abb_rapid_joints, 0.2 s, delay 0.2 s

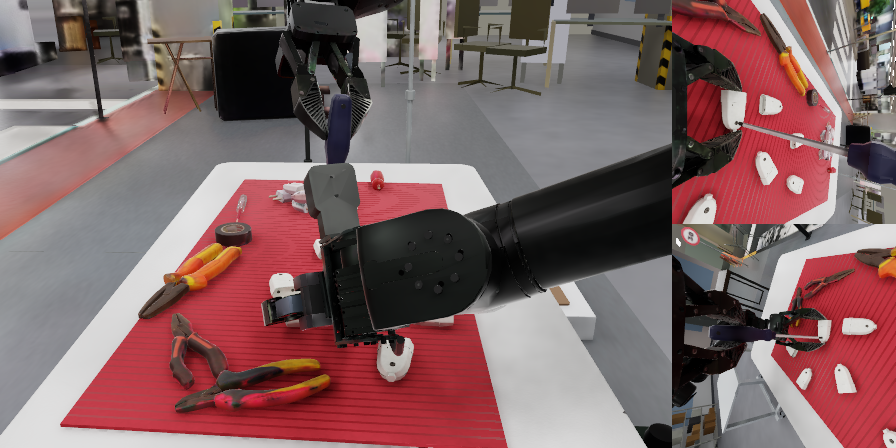R joints -84 -17 87 -60 142 -7 -67, 523 95 241, -20 69 -69, -93 -36 -10, 26. L joints -45 33 -62 -51 32 -5 -45, 560 105 15, 30 -78 -54, -93 -36 -1, 61. Camera 483 787 395, 6 -93 -36, -100 -6 0
T_ROB_R: MoveAbsJ [-84.2,-17.1,87.3,-59.9,141.5,-6.7,-66.6], vmax, fine, tool0;
T_ROB_R: g_MoveTo 25.5;
T_ROB_L: MoveAbsJ [-45.0,32.9,-61.9,-51.4,32.3,-5.4,-45.3], vmax, fine, tool0;
T_ROB_L: g_MoveTo 60.8;

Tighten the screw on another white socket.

T_ROB_R: MoveAbsJ [-83.5,-24.6,86.1,-76.0,136.2,-21.6,-51.6], vmax, fine, tool0;
T_ROB_R: g_MoveTo 0.0;
T_ROB_L: g_MoveTo 49.5;
